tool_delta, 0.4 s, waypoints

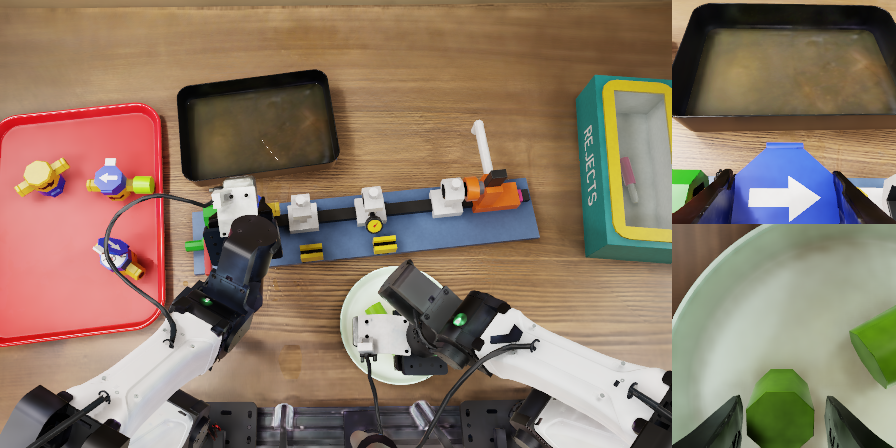R 100 879 94, -26 97 0, -3 0 100, 41. L -133 800 291, -7 52 85, 99 -6 12, 45. Camera 906, 0 95 31, 100 0 0

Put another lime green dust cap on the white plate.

R505505488498502499501 L500500500500500500489
